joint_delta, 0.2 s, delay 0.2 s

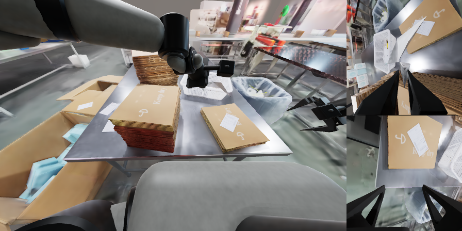R joints -66 104 -73 -86 4 -52 -46, 340 -471 189, 32 31 -90, 89 24 39, 88. L joints -105 46 -82 -123 42 32 -20, 442 -64 295, 47 -49 -74, -78 17 -61, 18. Torso joints 517. Base. Camera 63 61 499, 69 0 -72, 0 -100 0

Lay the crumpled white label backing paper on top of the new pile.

R500500500500500500500501 L551313520589480514534497 B500500500
